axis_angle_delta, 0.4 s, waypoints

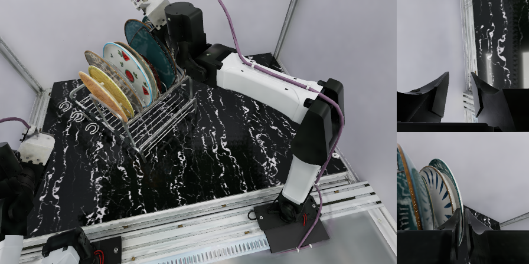R 469 -46 375, 99 15 -7, 16 -85 51, 5. L 186 412 200, 72 43 -54, -7 -74 -67, 36. Camera -120 2 716, 56 -11 -82, -20 -98 0

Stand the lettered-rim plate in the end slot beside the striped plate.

right position: -0.7 0.2 -2.1; rotation: -0.78 0.58 0.25 4.0; gripper: 0.0
left position: 0.0 0.0 0.0; gripper: 3.6
